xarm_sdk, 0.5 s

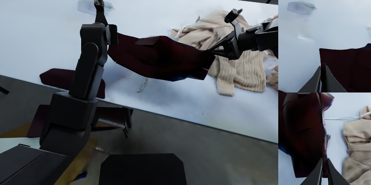R 597 -261 185, 46 51 -73, 75 -66 0, 9. L 694 145 188, 83 -2 -55, -2 -100 0, 9. Base. Camera 220 27 507, 51 -1 -86, -2 -100 0
right.set_servo_cartesian([596.6, -261.3, 185.0, 179.7, -43.2, 48.7])
right.set_gripper_position(75)
left.set_servo_cartesian([694.3, 144.8, 188.4, 179.6, -56.3, -1.0])
left.set_gripper_position(74)
base.move(0.0, 0.0, 0.0)

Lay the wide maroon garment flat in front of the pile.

right.set_gripper_position(0)
left.set_servo_cartesian([694.2, 144.9, 188.3, 179.6, -56.2, -1.0])
left.set_gripper_position(0)
base.move(-11.1, -23.3, 0.1)
